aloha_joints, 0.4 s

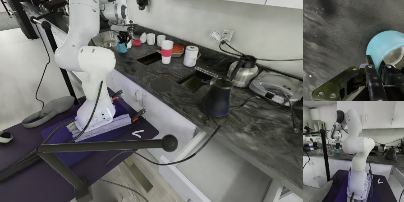R joints 40 30 4 -96 -2 126 13, 492 461 72, -1 -1 -100, -50 86 -1, 11. Camera -181 -624 549, 50 56 -67, 74 -67 0
[0.694, 0.531, 0.071, -1.671, -0.041, 2.198, 0.220, 0.12]

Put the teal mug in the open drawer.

[0.687, 0.497, 0.078, -1.652, -0.039, 2.150, 0.218, 0.00]
